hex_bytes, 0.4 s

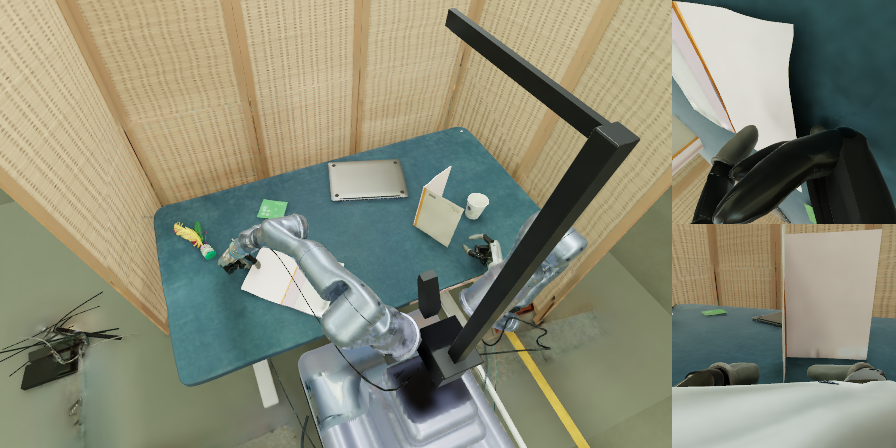R 449 1092 755, -76 -1 65, 65 2 76, 36, tips -10 93 117, -29 127 145, -33 74 91, -46 79 77, -59 77 63. L -272 1142 690, 67 73 14, -72 59 36, 45, tips 6 100 113, 22 137 133, 34 86 85, 42 90 61, 54 91 47. Camera 1172, 0 80 61, 100 -1 0

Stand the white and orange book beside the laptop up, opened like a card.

8008008008008008008FB80080080080080080080080080080080080080080080076A63A7BF7E68D8784A6F7FC80F7ED8067E57FC800800800800800800800800800
